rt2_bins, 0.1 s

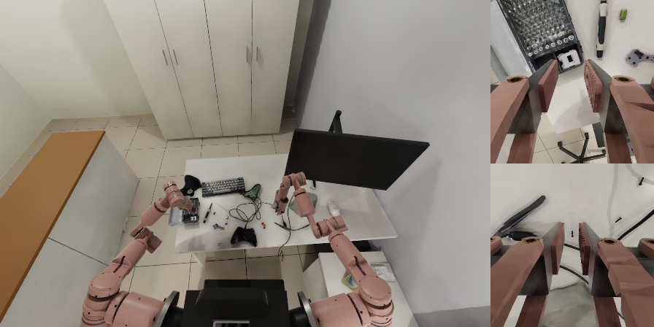R 514 -215 55, 0 2 -100, 92 40 1, 15. L 474 297 135, 12 -3 -99, -25 -97 0, 27. Camera -53 -36 1205, 64 2 -77, 1 -100 -1

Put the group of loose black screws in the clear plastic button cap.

0 128 127 123 127 129 128 204 128 128 128 128 128 128 167
